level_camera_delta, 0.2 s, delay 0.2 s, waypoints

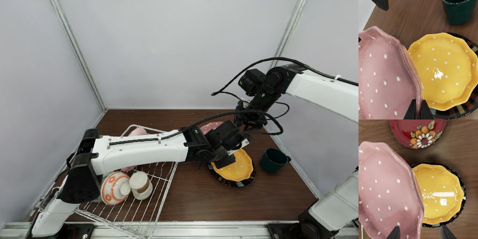R 249 369 392, -14 97 19, 98 17 -12, 43. L 177 419 318, 52 68 52, 36 38 -85, 5. Camera 582, 0 63 77, 100 0 0

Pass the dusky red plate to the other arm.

R499515505499502502501 L500500500500499499495
